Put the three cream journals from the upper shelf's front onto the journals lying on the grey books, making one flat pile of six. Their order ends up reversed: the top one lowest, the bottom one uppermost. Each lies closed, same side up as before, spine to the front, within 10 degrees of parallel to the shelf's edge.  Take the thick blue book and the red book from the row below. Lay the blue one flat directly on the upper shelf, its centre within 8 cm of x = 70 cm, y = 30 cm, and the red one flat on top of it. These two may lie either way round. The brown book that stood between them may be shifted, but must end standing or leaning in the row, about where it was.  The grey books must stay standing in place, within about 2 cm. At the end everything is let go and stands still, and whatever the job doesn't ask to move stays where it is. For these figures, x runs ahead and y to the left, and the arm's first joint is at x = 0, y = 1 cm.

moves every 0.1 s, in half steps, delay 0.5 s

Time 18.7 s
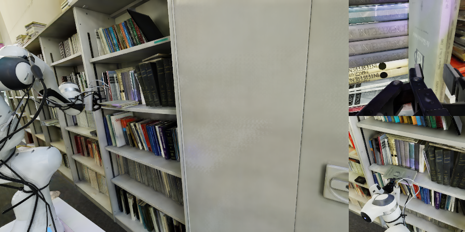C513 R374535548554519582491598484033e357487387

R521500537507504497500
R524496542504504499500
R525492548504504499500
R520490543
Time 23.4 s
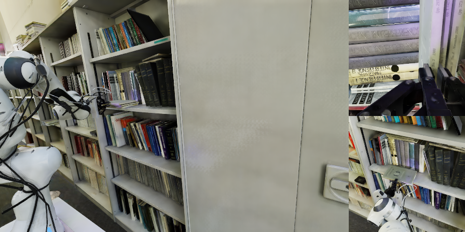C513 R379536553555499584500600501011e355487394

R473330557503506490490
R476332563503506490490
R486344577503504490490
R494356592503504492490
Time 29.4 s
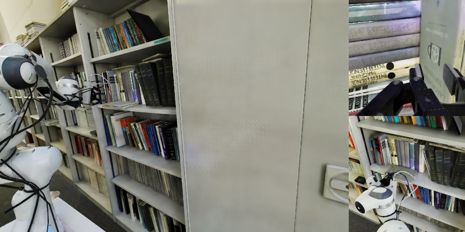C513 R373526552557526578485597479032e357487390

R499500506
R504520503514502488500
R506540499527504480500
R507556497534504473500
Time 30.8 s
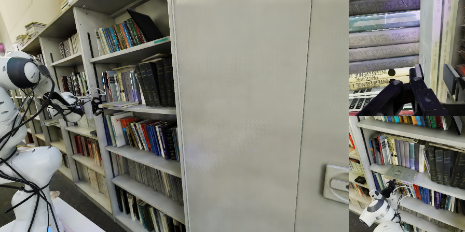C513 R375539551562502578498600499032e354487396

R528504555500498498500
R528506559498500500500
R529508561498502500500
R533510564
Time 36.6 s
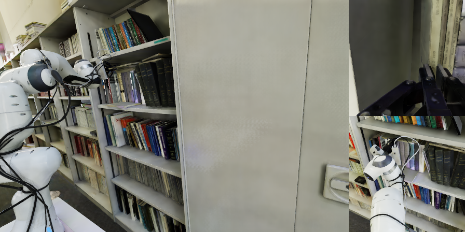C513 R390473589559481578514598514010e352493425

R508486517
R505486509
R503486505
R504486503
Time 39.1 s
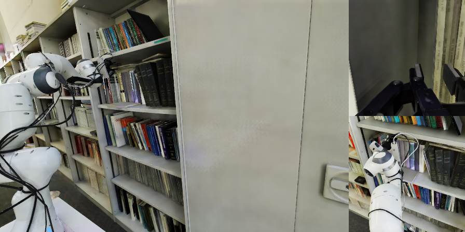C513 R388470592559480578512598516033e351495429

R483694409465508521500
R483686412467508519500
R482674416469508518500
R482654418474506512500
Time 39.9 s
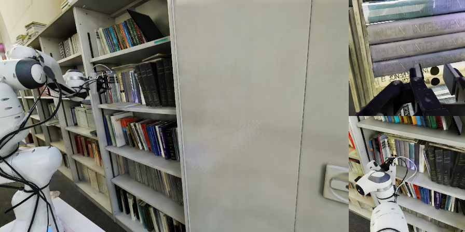C513 R380509570563515576488599491033e353488407

R489522464
R489522466
R489524466
R490522470
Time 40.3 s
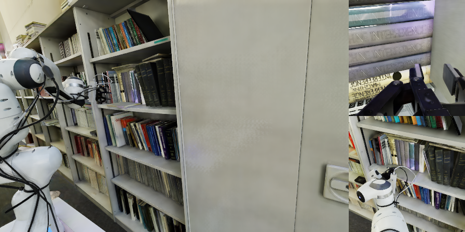C513 R379526565563524574484597482033e353488404

R493518479
R498510488
R501504496
hold
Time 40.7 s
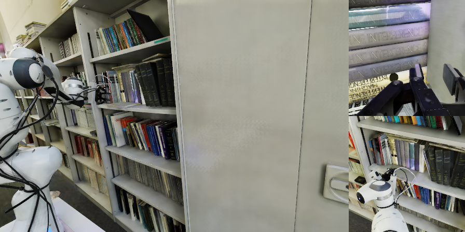C513 R378527563564525573484597482033e354487403

R501500504
R501500506
R501500506
R503528505514498490500
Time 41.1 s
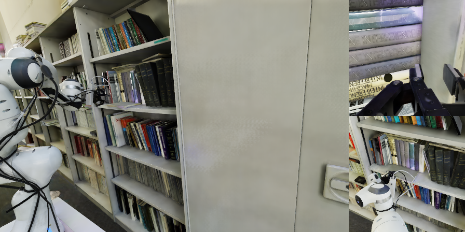C513 R377529559564526573483597481033e354487400

R507556505525498480500
R511578508530496472500
R512590512530496472500
R515572522521496479500
R518550531516496486500
R521526537509496491500
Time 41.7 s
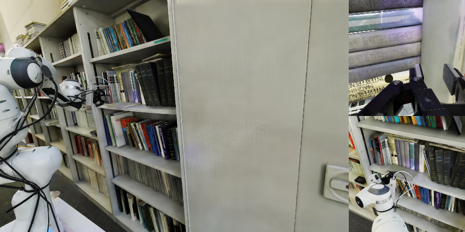C513 R377530559565522573485598484033e354487401

R524512540505496495500
R530504545503496496500
R531500549
R523502546
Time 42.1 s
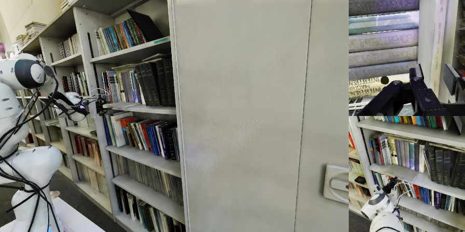C513 R380542559566504575497600497033e352488406

R514506539498494498500
R507506533498494498500
R504506529498494498500
R504506525498494500500
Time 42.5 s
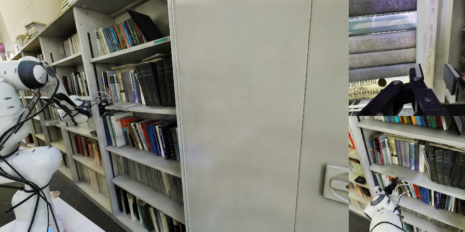C513 R383545562566500575499600500033e351488410

R504504525498494500500
R505504521
R504504515
R501502508
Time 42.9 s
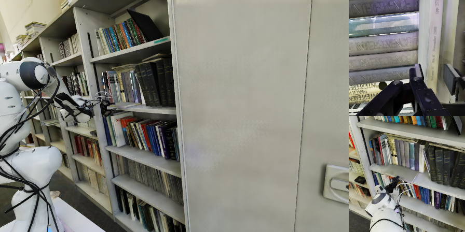C513 R384544564567499574500600501033e351489412

R497502504
hold
hold
R499498496
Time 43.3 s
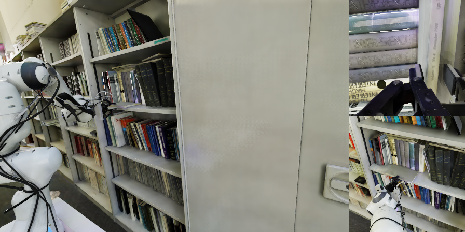C513 R385545566565500576500600501033e351489414

R499498496
R499498496500500500467
R499498496500500500467
R499496496500500500471
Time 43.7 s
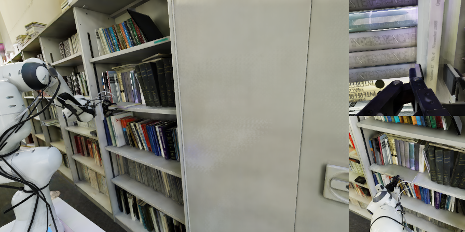C513 R385545567565500576500600500033e351490415

R499496496500500500481
R492472487500500498486
R483442479500500498486
R475402476503498496486
R470368471503498494490
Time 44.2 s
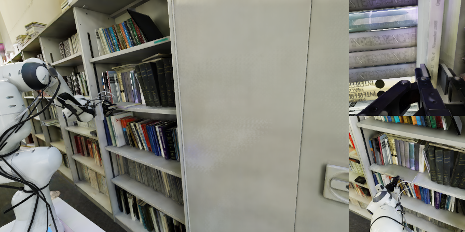C513 R385545567565500576500600501016e351490415

R472338474505500491490
R473320478508500489490
R474316484508500487490
R473316488508500487490
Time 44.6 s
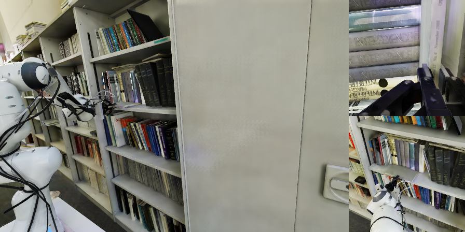C513 R384543567564499577500600501013e351489413

R473320492508500487490
R473320494508500487490
R474322500508498487490
R477324505510500487490
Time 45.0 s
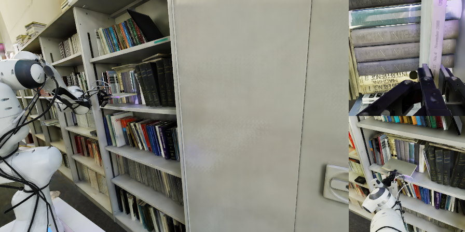C513 R380523565563494578503600505013e353488405

R491338523508500487490
R502352541508502489490
R522386570503502490490
R542414599503504492490
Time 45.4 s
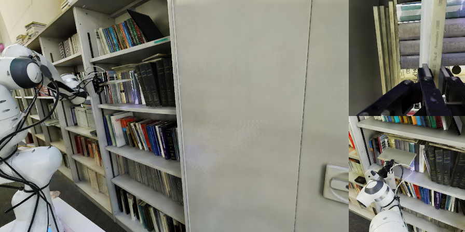C513 R376498564561487578508599511013e354487400

R558448616501504494490
R563468623501504496490
R556478612
R548480598
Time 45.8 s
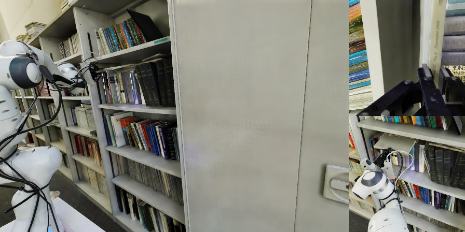C513 R374476565558479579512598517013e354487400

R538476583
R532474570
R523476550
R513478534
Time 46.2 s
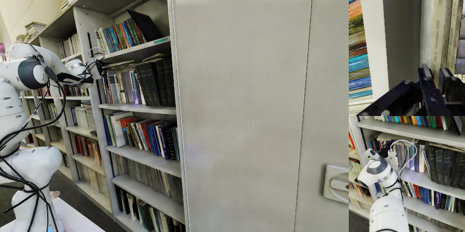C513 R382471578558479578513598517013e352489412

R507480521
R504482515
R504482511
R507482509
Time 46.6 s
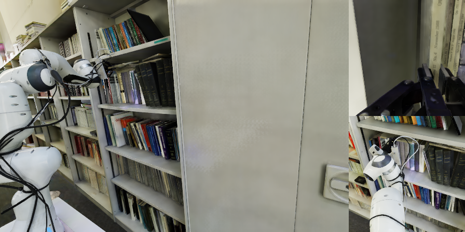C513 R388471588558478578514598516013e351493423

R505484507
R503486507
R501492504
R500494502
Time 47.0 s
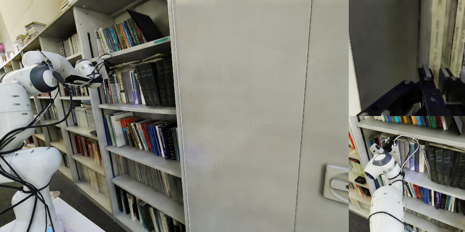C513 R389471590558478578515598517013e351494427

hold
hold
hold
R501502496
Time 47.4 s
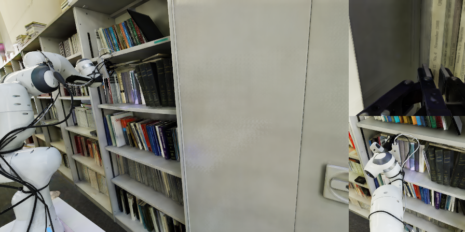C513 R389469591559477578514597518013e351495428

R501502496
R501504496498500500519
R501504496498500500519
R492506485500500500519
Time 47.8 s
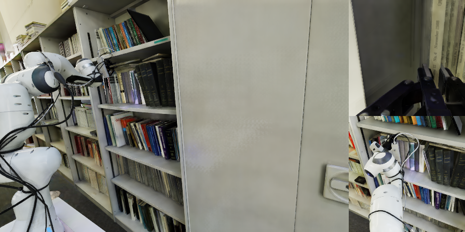C513 R389468592559477578515597517013e351495429

R483508475500500500511
R479514466
R472520459
R470524455
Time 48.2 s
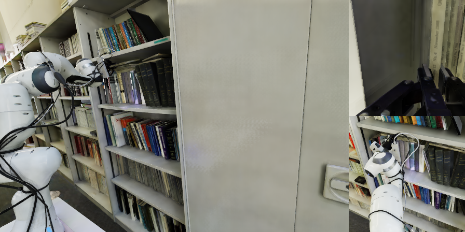C513 R389468592559477578515597517017e351495429

R469524451
R476524456
R483524463
R488522470
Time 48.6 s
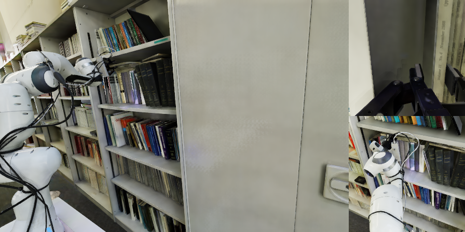C513 R389467591558476578516597518032e351494428

R492522474
R491522478
R490524482
R494528489
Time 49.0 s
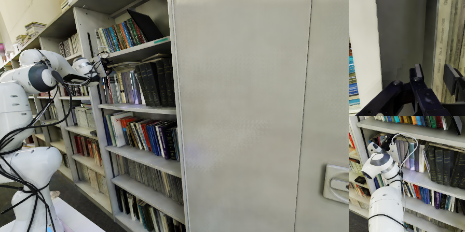C513 R386467588558477578516597517032e351493424

R499530496
R502524500
R503514505
R501504504
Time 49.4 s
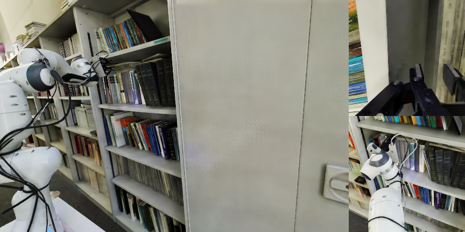C513 R385466585559476577517597518032e351492422

R501496504
R501494504
R501494504
R503494507498500502467
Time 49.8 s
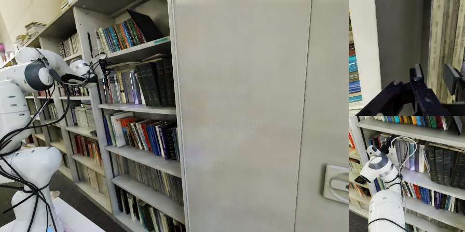C513 R384470584559477577516597517032e351491420

R504494511497500504467
R510494518495500503471
R515496524493500503481
R523500538492500501491
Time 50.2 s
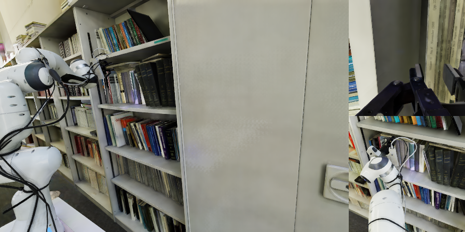C513 R384470584559477578515597517032e351491420

R527502549492498501500
R533504562494498499500
R536502570494498499500
R535502576
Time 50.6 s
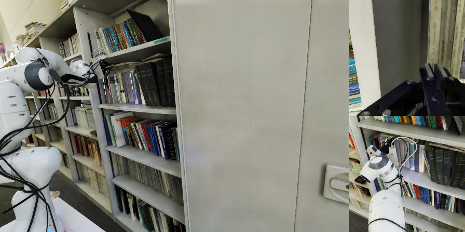C513 R385470584559478577514597518004e351491420

R537502578
R535500576497498495500
R533500574497498495500
R528498567497498495500
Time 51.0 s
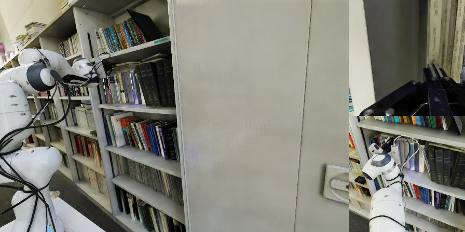C513 R389470587560480577512598516000e351493423

R527498563497498495500
R523498560497498495500
R526498558497498495500
R519500549497498495500
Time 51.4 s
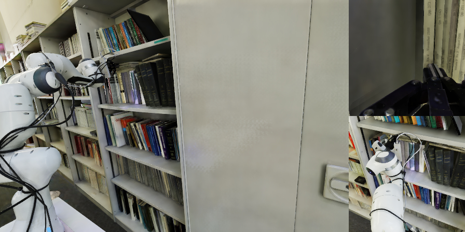C513 R394470594560481577511598516000e352496432

R514502539497496495500
R488504498496496497500
R463506462494496499500
R442512427492498501500
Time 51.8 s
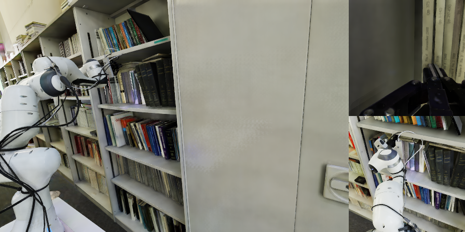C513 R397470600561481577512598516000e353500438

R429516394491498507500
R428526374488500512500
R433540365483500516500
R445550370482500515500
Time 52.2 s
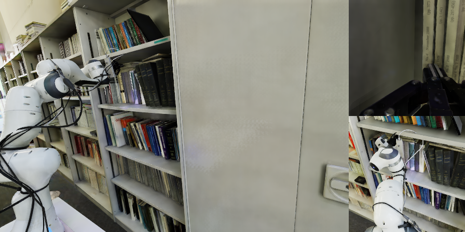C513 R398470602560480577512598516000e353502441

R451558379478500513500
R469552410480502509500
R485542441485502506500
R495532467487502504500
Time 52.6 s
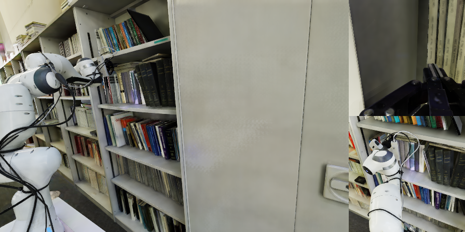C513 R388468592560482578510598514000e351495429

R501526482490502502500
R499520490492502501500
R499516492492502501500
R499510494494502499500
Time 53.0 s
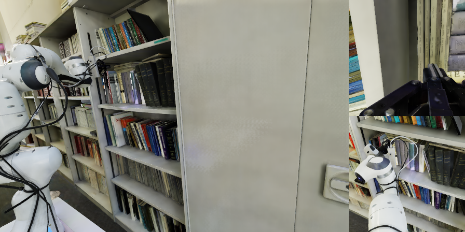C513 R381472578560490579505599509000e352489413

R497504495
hold
hold
hold
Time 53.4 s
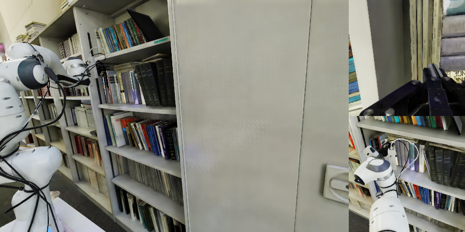C513 R381475575561493579503600506000e353489410

hold
hold
R504540476496502501540
R507578453490504502540
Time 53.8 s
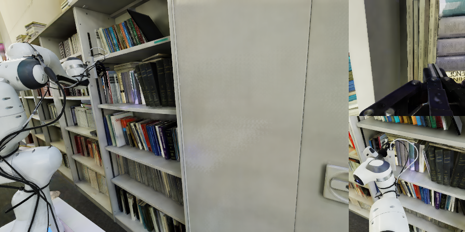C513 R380476575561494579504600504000e353488409

R507612428485504504540
R505626412483504504540
R504630404485504504540
R505630400485504504540
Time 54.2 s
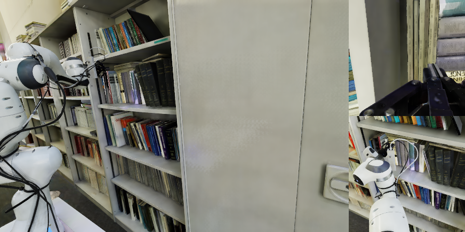C513 R381476574561495579504600504001e353488409

R510630404487502504540
R513630411489502504538
R522630420491502503528
R529632429491500503519
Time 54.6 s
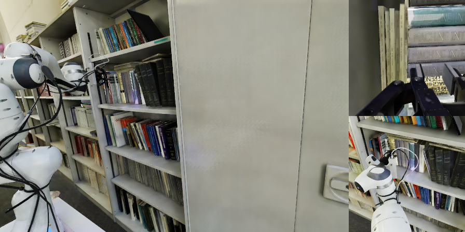C513 R382492567564503577502600495036e354487402

R537632439491500503510
R545632444491500505500
R546632448491500505500
R544632450491498505500
